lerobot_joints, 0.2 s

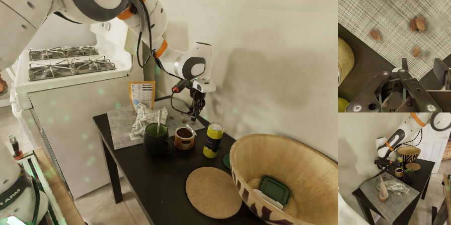R joints 7 46 -11 -88 8 135 63, 708 -23 51, 1 -2 -100, 93 36 0, 44. Camera 105 -426 519, 61 59 -53, 72 -70 5
{"j1.pos": 7.4, "j2.pos": 46.4, "j3.pos": -10.7, "j4.pos": -88.1, "j5.pos": 8.1, "j6.pos": 134.8, "j7.pos": 63.3, "grip.pos": 49}

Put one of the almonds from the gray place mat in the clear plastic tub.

{"j1.pos": 7.0, "j2.pos": 46.5, "j3.pos": -10.3, "j4.pos": -87.8, "j5.pos": 9.5, "j6.pos": 133.8, "j7.pos": 62.7, "grip.pos": 49}
